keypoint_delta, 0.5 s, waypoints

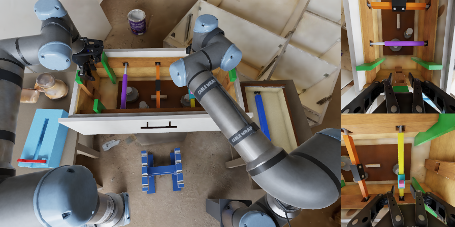R 126 717 423, 1 99 -17, 100 0 4, 52. L -327 662 446, 0 100 -1, 3 -1 -100, 52. Camera 1476, 2 93 37, 100 -2 0

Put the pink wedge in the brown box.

R501529495509499500489500499 L500500500500500495500500504
